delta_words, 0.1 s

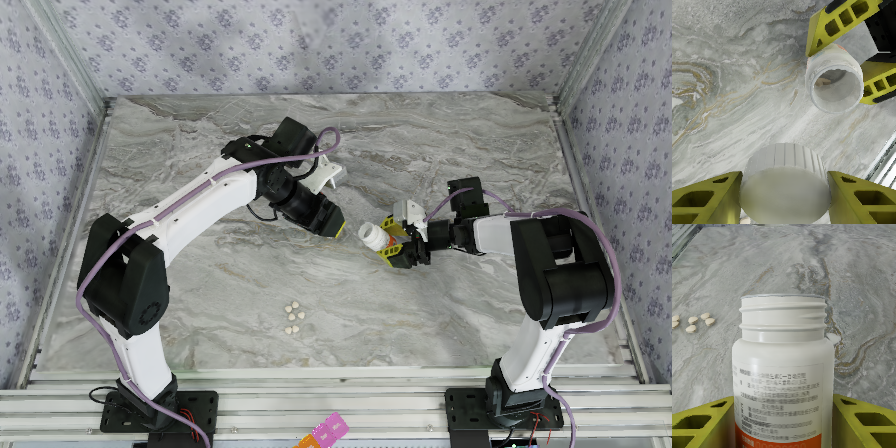R 84 878 463, -94 35 5, 6 1 100, 42. L -23 809 464, 53 85 -1, 68 -43 -60, 39. Camera 963, -1 87 50, 100 1 0

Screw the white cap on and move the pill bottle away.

R right 0 tipaway 0 close 42 L right 46 up 2 away 1 cw 5 tipright 7 close 39
